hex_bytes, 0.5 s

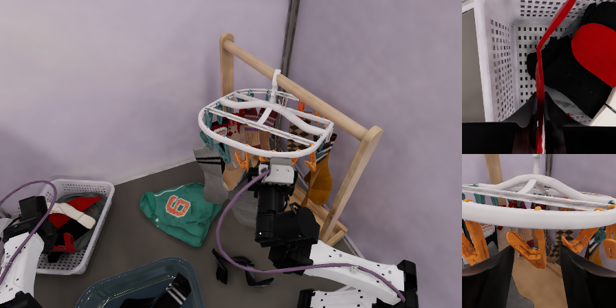R 91 550 458, 10 -20 97, 99 -1 -11, 50. L -591 873 402, -62 77 17, 6 -17 98, 5. Camera 1013, -1 74 67, 100 1 0

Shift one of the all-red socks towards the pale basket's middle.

8008008008008008006A77FA7FC7FF8087FC800FFF
